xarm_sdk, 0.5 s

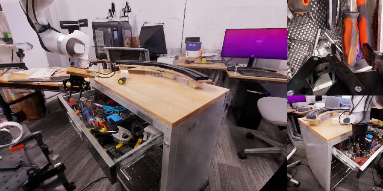R 437 305 -65, -25 7 -97, -92 28 26, 45. Camera 177 -492 263, 66 64 -40, 69 -72 0
arm.set_servo_cartesian([437.1, 305.3, -64.6, 164.8, -0.1, -106.9])
arm.set_gripper_position(457)

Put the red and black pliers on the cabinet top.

arm.set_servo_cartesian([428.9, 310.5, -78.4, 165.0, -0.2, -102.3])
arm.set_gripper_position(450)
